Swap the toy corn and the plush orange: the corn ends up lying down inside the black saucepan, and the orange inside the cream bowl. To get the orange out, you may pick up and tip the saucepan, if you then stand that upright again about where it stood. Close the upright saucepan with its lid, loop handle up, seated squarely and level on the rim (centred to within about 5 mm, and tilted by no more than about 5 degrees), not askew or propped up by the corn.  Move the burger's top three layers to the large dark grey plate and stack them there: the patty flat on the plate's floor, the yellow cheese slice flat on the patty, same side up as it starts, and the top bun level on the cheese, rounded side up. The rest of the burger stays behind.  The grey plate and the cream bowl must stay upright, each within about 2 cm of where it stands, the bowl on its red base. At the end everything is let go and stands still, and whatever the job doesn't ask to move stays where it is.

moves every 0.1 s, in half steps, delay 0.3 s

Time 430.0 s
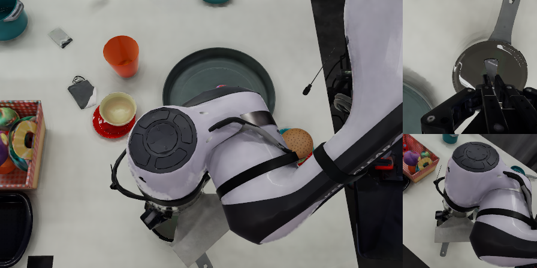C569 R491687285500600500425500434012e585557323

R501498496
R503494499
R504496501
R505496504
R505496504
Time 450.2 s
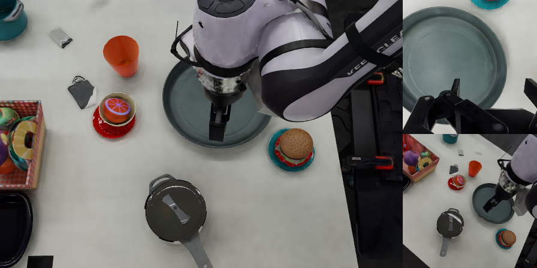C569 R514687330503600500483500401088e601545337

R598496475499510508500
R598498475499510508500
R596504474499510508500
R592510475499508508500
R564506480499506508500
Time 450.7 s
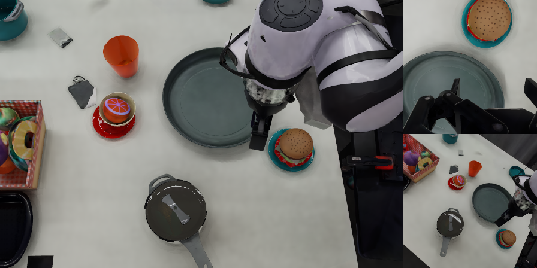C569 R532687327503600500480501402088e613541336

R553516483499506508500
R539522484499506508500
R535528485499506508500
R526522486499506508500
R514524486499504508500
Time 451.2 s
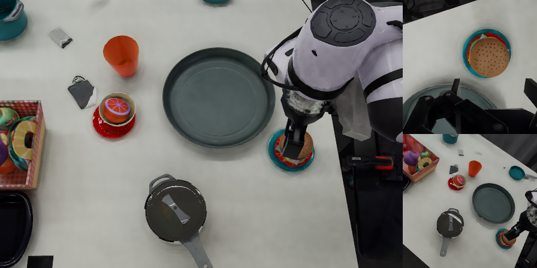C569 R547690324503600500477501403088e621539334

R502524488500504506500
R498526489500504506500
R493528489
R493530489
R493530491
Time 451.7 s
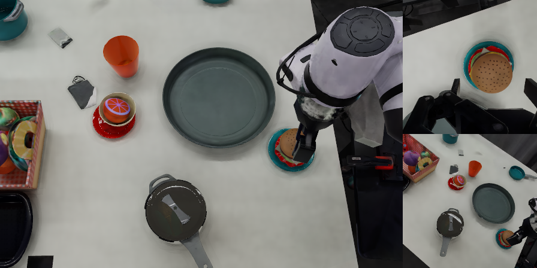C569 R552694323502600500475501403088e621539334

R493530491
R492526493
R491520495
R491514497
R489508496
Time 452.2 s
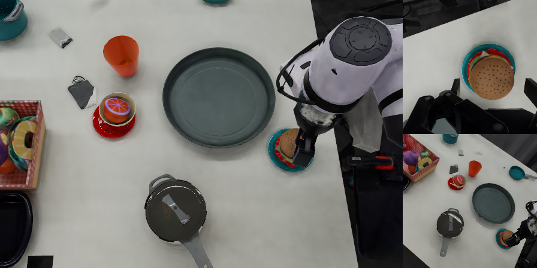C569 R552698322502600500475501403088e616540334

R488506498
R488506498
R490506499
R494506500
R497504501
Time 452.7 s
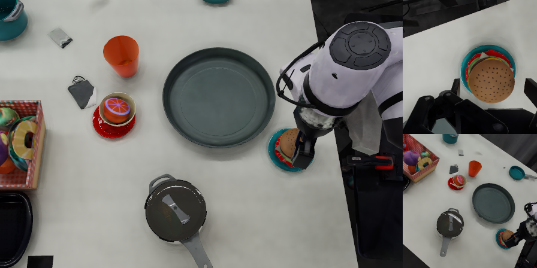C569 R552699322501600500475501403088e614540334

hold
hold
hold
R499498497
R499498497
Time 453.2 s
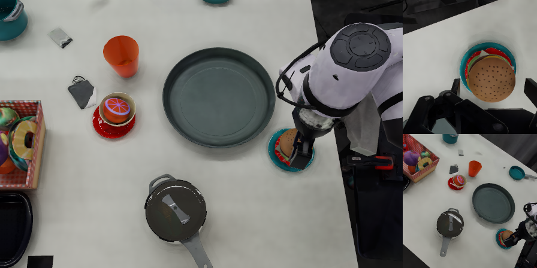C569 R551700322500600500474500403088e613541334

R499498497
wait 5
R502508501
R502514501
R502520501
R502526501
R500528500
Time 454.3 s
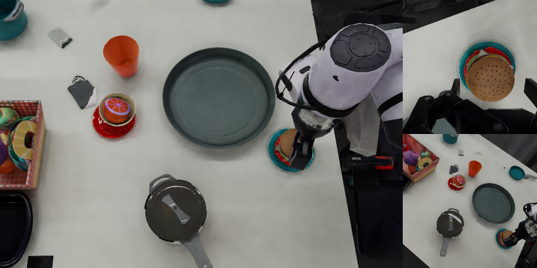C569 R551700322499600500474500403088e612541334

R501528498
R499528497
R497522497
R497516497
R496510499
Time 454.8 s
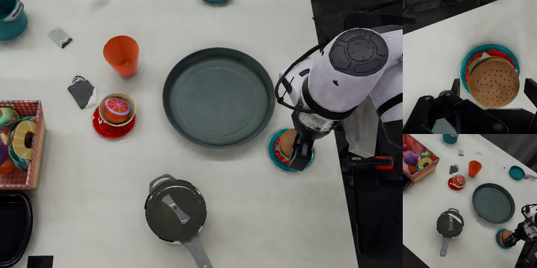C569 R552704322499600501474501403088e609542334

R496506499
R498504499
R499504497
hold
hold
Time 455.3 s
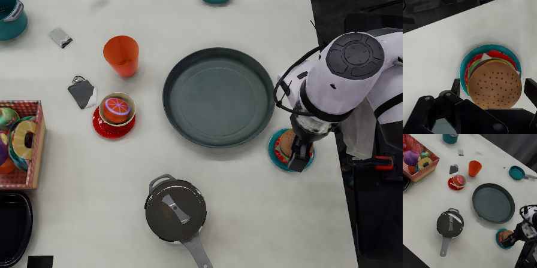C569 R551705322500600501474500403088e606543334

hold
hold
hold
hold
R500498500500500500460
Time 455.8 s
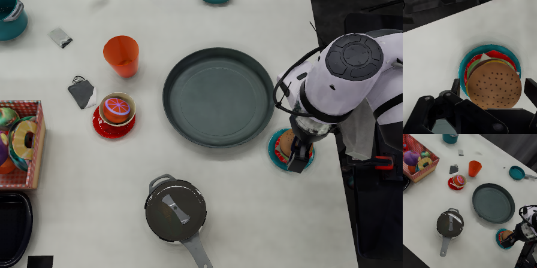C569 R551706322500600500474500403088e605543334

R500500500500500500460
R500500500500500500460
R502500501500500500460
R502500501500500500460
R502500501500500500460
R502500501500500500460
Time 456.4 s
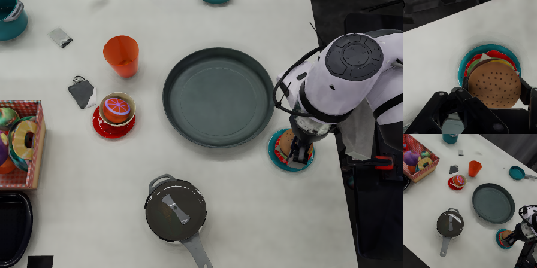C569 R551706322499600500474500403064e605543334

R502500501500500500460
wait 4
R502470501
R501442503
R481432517
R462428535
R446442551
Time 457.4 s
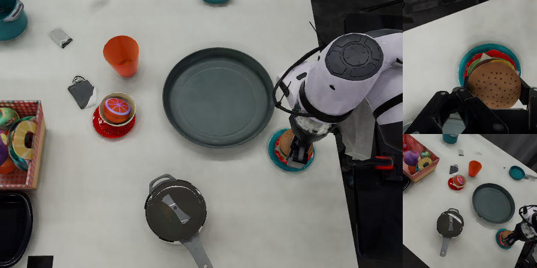C569 R551705322499600500474500403063e606543334

R437460558
R432478561
R430490560498498495490
R426500559498496495490
R425508556496496492490
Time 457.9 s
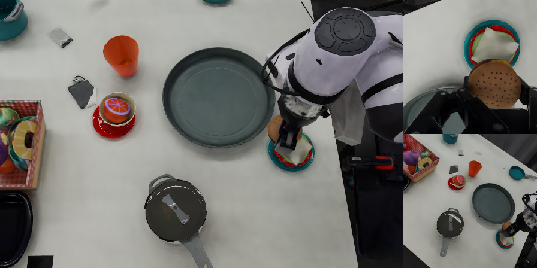C569 R543697327497600501473500404063e612541336

R423516556496496492490
R423520556496496492490
R422526553498496495490
R424530552498496495490
R447526536498496495490
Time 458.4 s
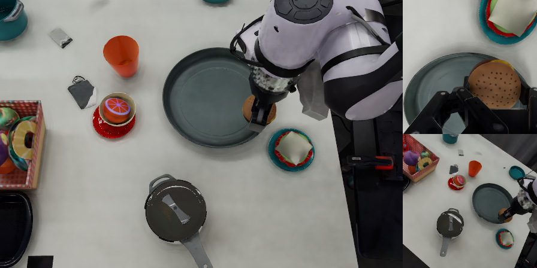C569 R530696338497600501472500404063e606543339

R455534531496494492490
R464538525498494493490
R466538524498494495490
R474530520498494495490
R482528515497494497490
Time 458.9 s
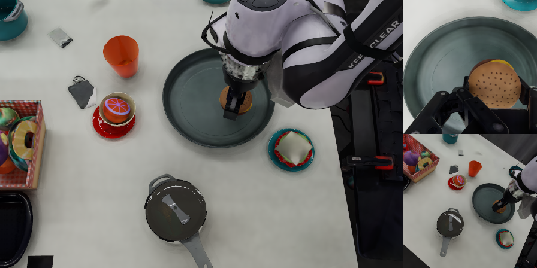C569 R519701345497600501472500404063e596548342

R488526511497494497490
R491524507
R491522507
R489520507
R489520507
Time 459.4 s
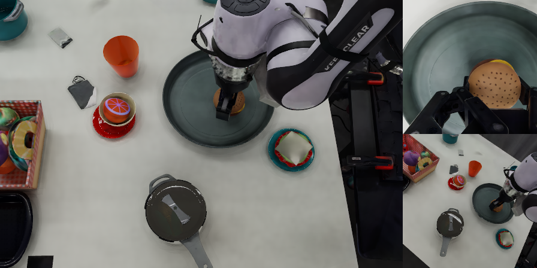C569 R517706347500600501472501404063e590552343

R488520509
R488516509
R488510509
R489504507
R491500507
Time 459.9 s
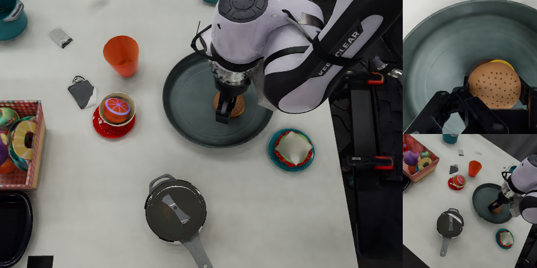C569 R517710347501600500472500404063e587554344

R491498507
R493500508
R494500504
hold
R499502496
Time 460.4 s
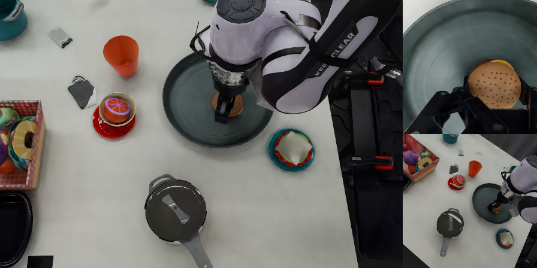C569 R516711347500600500473500404063e586555344

R501500492
R501500492
R502498494
R501498498
hold
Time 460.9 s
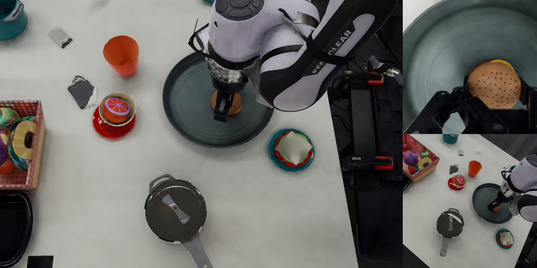C569 R515711348500600500475500403063e585556345

hold
hold
hold
hold
hold
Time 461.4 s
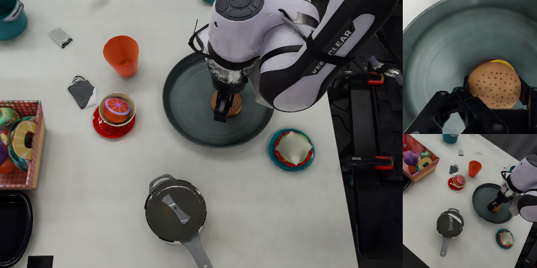C569 R515711348500600500475500403063e585556345

hold
R502500501500500500525
R502500501502500501525
R502498501502500501525
R502500501502500501519
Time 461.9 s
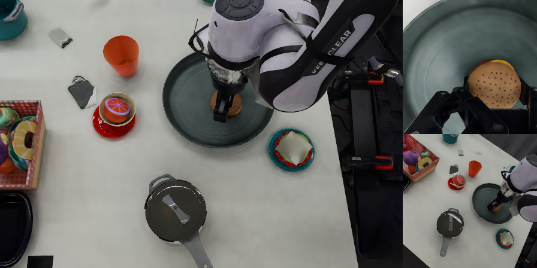C569 R515711348500600500474500403063e585556345

R502500501502500501510
R502500501
R502500501
R502500501
R502500501
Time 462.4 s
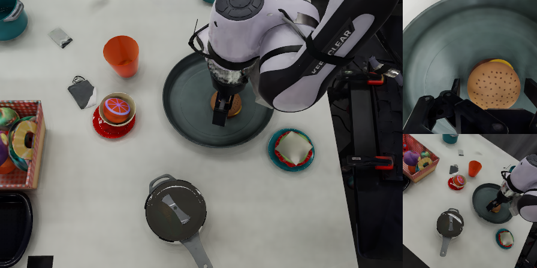C569 R515711348500600500474500403088e585556345

hold
hold
hold
R502466501
R502434501
R502394501
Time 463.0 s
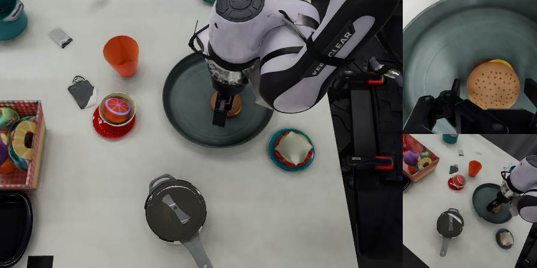C569 R515711348500600500475500403088e586555344

R509364499
R514346496
R517342493
R522344491
R522348491495502496500
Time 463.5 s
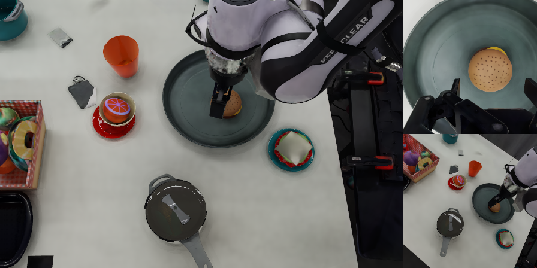C569 R513700349498600501475501403088e593550343

R522352491495500496500
R520354492495498496500
R516372491495498496500
R512386491495496496500
R509426493493496495500
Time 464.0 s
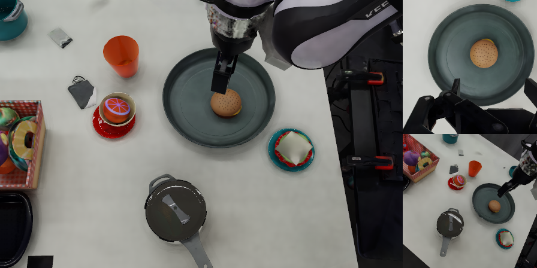C569 R514673349498600502473502404088e612541340

R507458492493496495500
R505484493493494495500
R503494492494494494500
R502496494494494494500
R502496494496496494500
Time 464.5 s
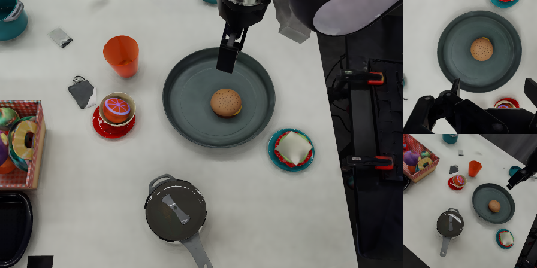C569 R515656349497600502472502404088e624538338

R498496495495496496500
R495496496
R494498498
R496502501
R497504501
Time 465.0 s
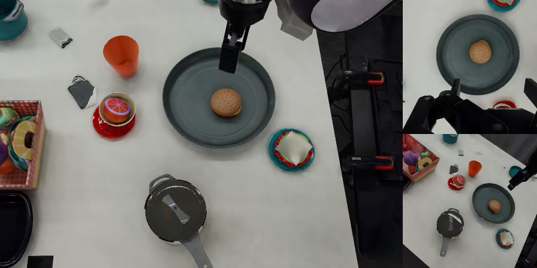C569 R516656348499600500474500403088e624538338

R497504501
hold
hold
hold
hold
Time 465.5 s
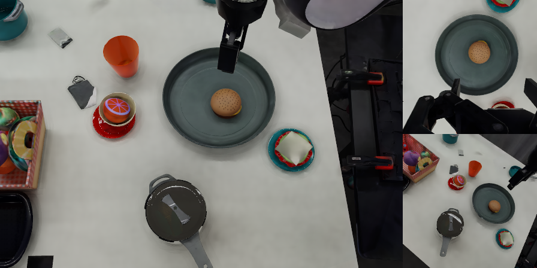C569 R516656348500600499475499403088e623538338

hold
hold
hold
hold
hold
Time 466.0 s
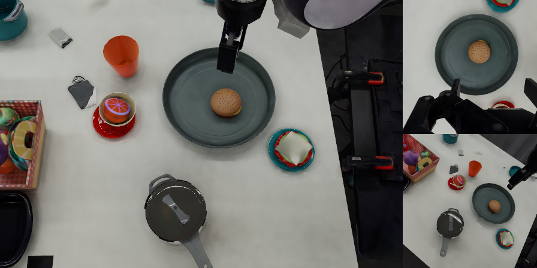C569 R516656348500600499475499403088e623538338

hold
hold
hold
hold
hold
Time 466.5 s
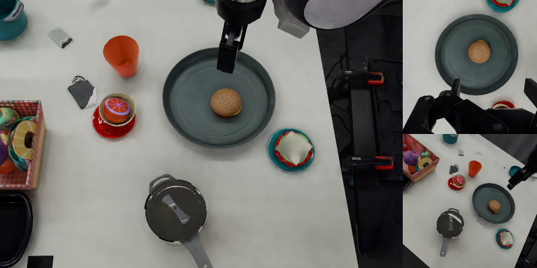C569 R516656348500600499475499403088e623538338

hold
hold
hold
hold
hold
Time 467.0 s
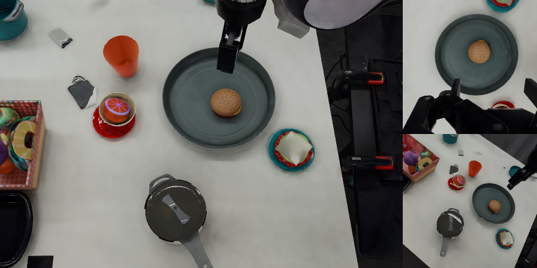C569 R516656348500600499475499403088e623538338

done
